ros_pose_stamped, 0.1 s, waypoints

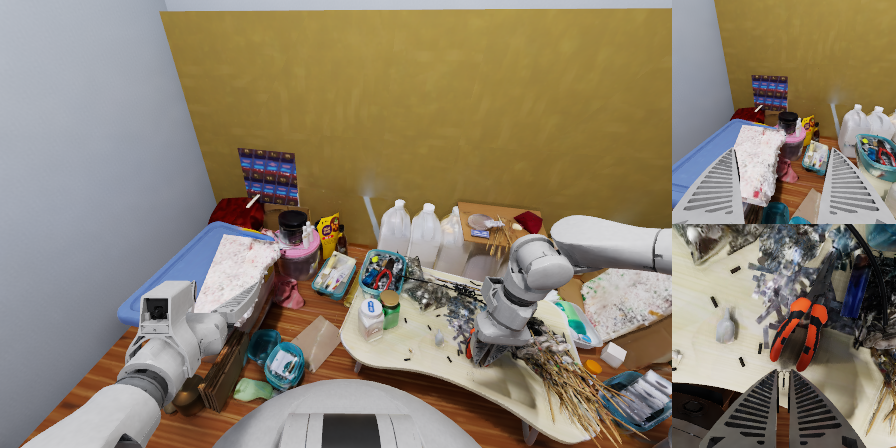R 394 -339 41, -1 0 -100, -10 -99 0, 13. L 406 250 286, 94 1 -35, 1 -100 0, 118. Base. Camera 39 23 713, 81 1 -59, 1 -100 0
right_pose: {position: {x: 0.3940, y: -0.3385, z: 0.0413}, orientation: {x: 0.999, y: -0.052, z: -0.005, w: 0.002}}
right_gripper: {position: 0.0131}
left_pose: {position: {x: 0.4062, y: 0.2498, z: 0.2862}, orientation: {x: -0.821, y: -0.003, z: -0.570, w: 0.001}}
left_gripper: {position: 0.1184}
base: {forward: 0.0000, left: 0.0000, turn_left: 0.000}

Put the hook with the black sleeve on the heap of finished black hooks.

right_pose: {position: {x: 0.4010, y: -0.3491, z: 0.0470}, orientation: {x: 0.999, y: -0.052, z: -0.005, w: 0.000}}
right_gripper: {position: 0.0097}
left_pose: {position: {x: 0.4064, y: 0.2498, z: 0.2854}, orientation: {x: -0.822, y: -0.003, z: -0.570, w: 0.001}}
left_gripper: {position: 0.1183}
